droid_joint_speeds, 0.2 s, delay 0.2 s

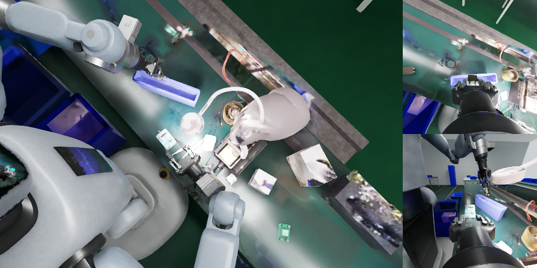R joints -69 39 7 114 22 -4 -54, 260 -22 115, 1 91 -41, 100 -2 -2, 43. L joints 5 -28 31 -129 -151 5 -87, 385 186 167, 29 -5 -96, 37 -92 16, 41. Camera 247 -193 1010, 13 14 -98, 74 -68 0

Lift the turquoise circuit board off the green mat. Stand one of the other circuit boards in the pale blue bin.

[0.18, 0.06, -0.10, 0.00, -0.06, -0.12, -0.10, 0.86, 0.00, 0.00, 0.00, 0.02, -0.07, -0.07, -0.01, 0.85]
